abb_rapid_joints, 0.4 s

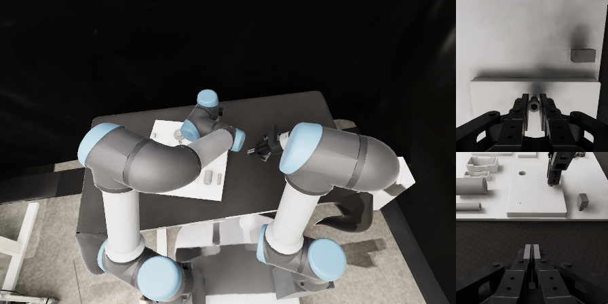R joints -203 -74 133 -136 -39 -107, 479 -103 70, 18 77 -62, 98 -22 0, 1. L joints -211 -65 105 -129 -89 -18, 561 70 50, -2 3 -100, -23 -97 -2, 12. Camera -118 43 1085, 51 -3 -86, -10 -99 -2
T_ROB_R: MoveAbsJ [-203.3,-74.5,133.1,-135.9,-39.4,-106.8], vmax, fine, tool0;
T_ROB_R: g_MoveTo 1.2;
T_ROB_L: MoveAbsJ [-211.2,-64.6,104.9,-128.6,-89.4,-18.1], vmax, fine, tool0;
T_ROB_L: g_MoveTo 11.5;

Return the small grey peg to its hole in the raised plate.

T_ROB_R: g_MoveTo 0.0;
T_ROB_L: MoveAbsJ [-211.0,-65.3,107.3,-133.0,-89.7,-18.0], vmax, fine, tool0;
T_ROB_L: g_MoveTo 0.0;
